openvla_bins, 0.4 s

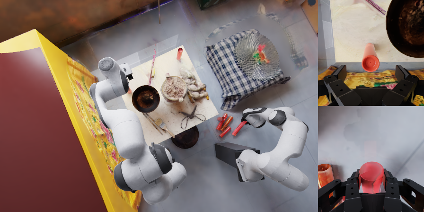R 852 161 1716, -14 33 93, 81 59 -8, 35. L -228 -140 1074, 1 13 99, 43 89 -12, 85. Camera 1285, -1 -12 -99

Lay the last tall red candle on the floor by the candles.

128 128 128 128 129 128 196 128 131 163 128 128 128 236
